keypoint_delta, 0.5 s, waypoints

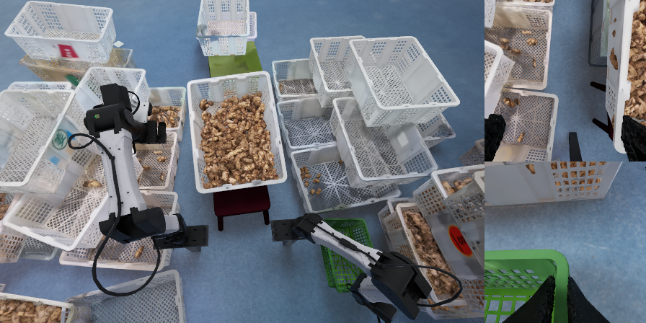R 533 1064 -26, 69 72 10, 3 11 -99, 12. L -318 607 423, -3 90 44, 100 1 5, 94. Camera 1214, -2 88 47, 100 2 0

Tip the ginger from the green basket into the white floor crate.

R518538501523470504525469528 L500500500
